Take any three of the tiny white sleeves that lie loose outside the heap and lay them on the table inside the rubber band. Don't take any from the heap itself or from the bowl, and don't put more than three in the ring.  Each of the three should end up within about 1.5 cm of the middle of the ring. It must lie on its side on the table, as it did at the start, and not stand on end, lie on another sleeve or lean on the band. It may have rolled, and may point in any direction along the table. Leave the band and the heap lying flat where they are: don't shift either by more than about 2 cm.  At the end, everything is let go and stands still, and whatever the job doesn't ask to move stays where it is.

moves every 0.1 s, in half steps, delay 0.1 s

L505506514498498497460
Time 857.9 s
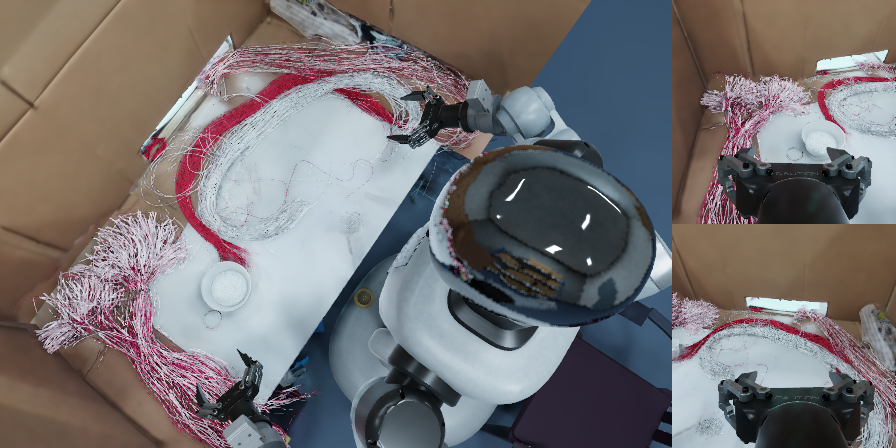C575 R529752379422557527533500594101e637722285 L435757246448560561577502564101e540683146

L510512525495498494460
L519516550494498492460
L524524561492496489460
L534526579489498485460e398536495
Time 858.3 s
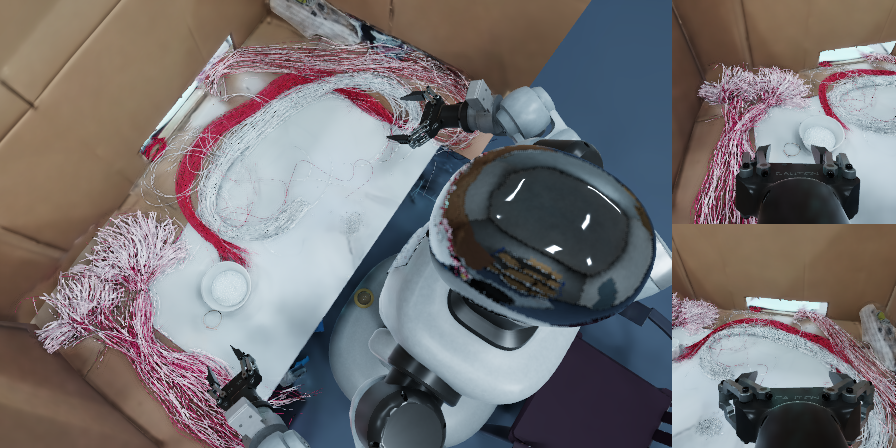C575 R529752379422557527533500594101e637722285 L438762253450567555574501567048e531689146

L536528580489498485464e372542501
L540530582488500484480
L540534580488498484492
L540530582489496485500e372580555
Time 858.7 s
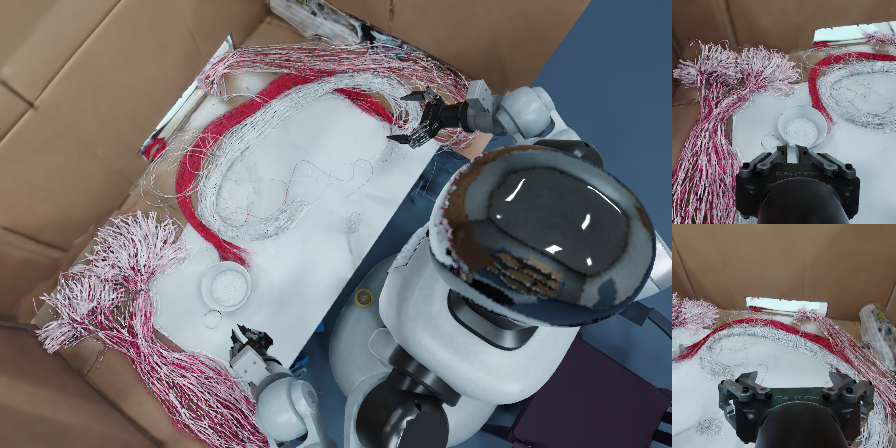C575 R529752379422557527533500594101e637722285 L444768268456577546572500570012e508702151

L541534581488496484500e356564567
L539538571484498484500
L541538571486498483500
L542536576488496484500e431580609
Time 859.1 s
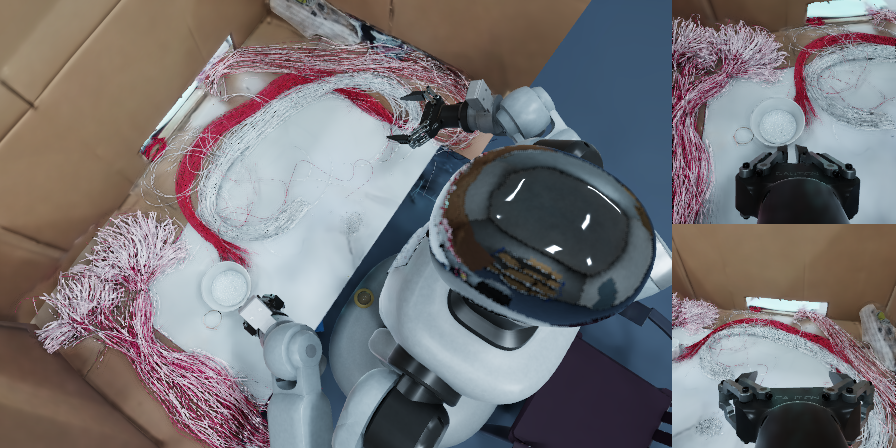C575 R529752379422557527533500594101e637722285 L452775284464586537568498573012e487720168

L538538574487496485500
L541538574487496482500
L539536575488494484500e366482616
L537536572487494485500e304412621
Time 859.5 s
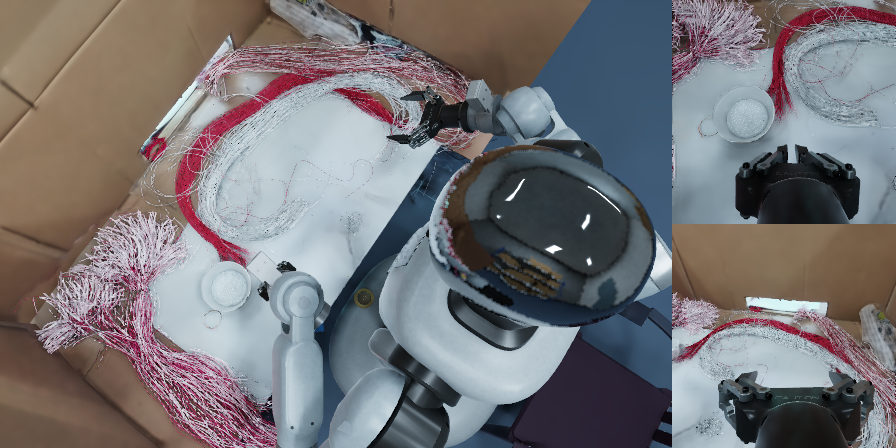C575 R529752379422557527533500594101e637722285 L461781301474592529565494576012e473729192

L528542556481496487500e335408631
L532544558481496487500
L539540565485496486500
L537538565485494486500
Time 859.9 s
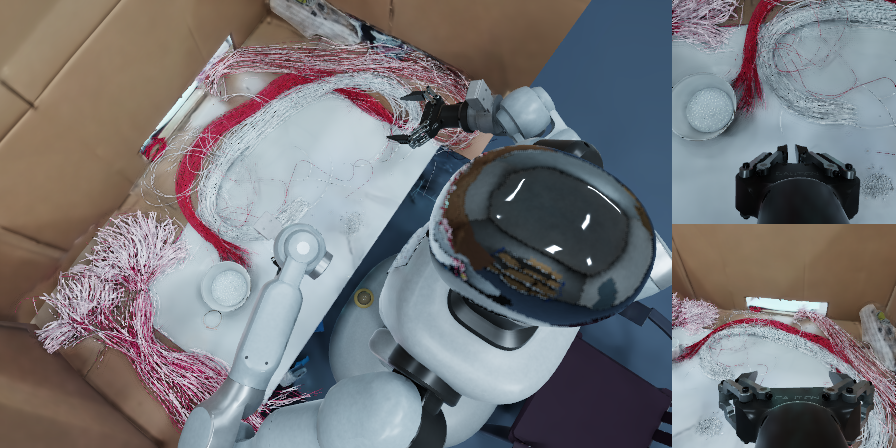C575 R529752379422557527533500594101e637722285 L469789314484597517561496579012e449718218

L535536566485494486500e482484616
L533536567485494486500e496490611
L535536566485494486500
L531532557487494489500
